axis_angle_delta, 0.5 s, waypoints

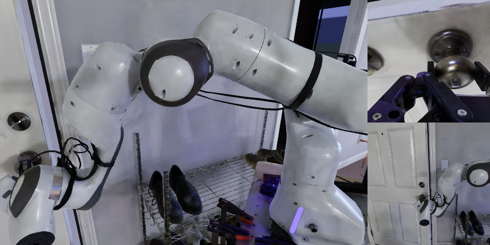R 804 197 105, 89 -45 6, 13 10 -99, 54. Camera 86 527 471, 39 -86 -34, -91 -41 0

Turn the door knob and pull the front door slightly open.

position: -0.8 1.2 0.1; rotation: 0.41 -0.69 -0.59 2.8; gripper: 1.4
